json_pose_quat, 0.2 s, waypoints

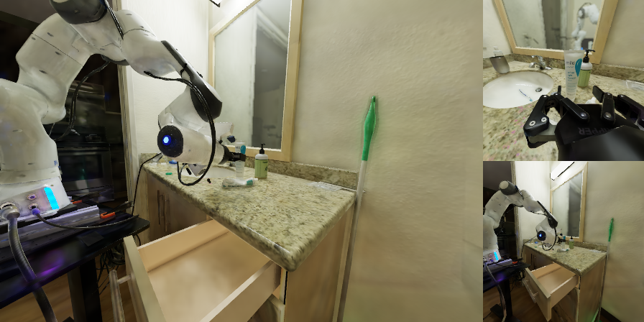R 406 -510 118, 98 2 -22, 2 -100 1, 78. Camera -176 -797 202, 91 39 -14, 40 -92 3
{"arm": {"position": [0.406, -0.510, 0.118], "rotation": [0.004, -0.781, -0.010, -0.625], "gripper": 0.078}}

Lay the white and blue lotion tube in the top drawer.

{"arm": {"position": [0.406, -0.513, 0.127], "rotation": [0.002, -0.777, 0.002, -0.629]}}
